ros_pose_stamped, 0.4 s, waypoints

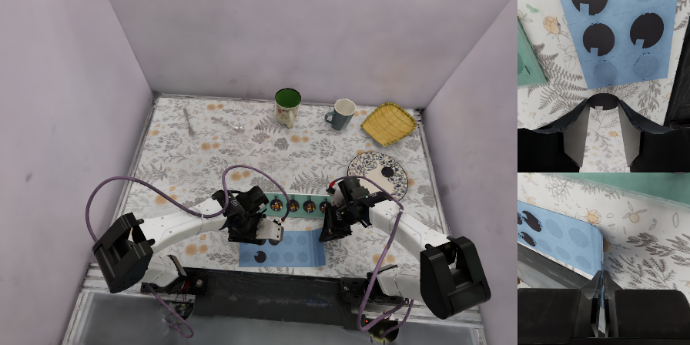R 151 -153 43, -1 46 -89, 3 -89 -46, 1. L 146 102 58, -3 -27 -96, -99 12 0, 35. Camera -100 44 937, 47 2 -88, 4 -100 0
right_pose: {position: {x: 0.1511, y: -0.1530, z: 0.0430}, orientation: {x: -0.971, y: -0.018, z: 0.001, w: 0.237}}
right_gripper: {position: 0.0011}
left_pose: {position: {x: 0.1462, y: 0.1015, z: 0.0582}, orientation: {x: 0.657, y: -0.742, z: 0.091, w: 0.103}}
left_gripper: {position: 0.0353}

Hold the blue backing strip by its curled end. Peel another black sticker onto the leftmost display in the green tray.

right_pose: {position: {x: 0.1528, y: -0.1533, z: 0.0421}, orientation: {x: -0.971, y: -0.017, z: -0.003, w: 0.237}}
right_gripper: {position: 0.0003}
left_pose: {position: {x: 0.1460, y: 0.0990, z: 0.0595}, orientation: {x: 0.652, y: -0.746, z: 0.091, w: 0.103}}
left_gripper: {position: 0.0252}
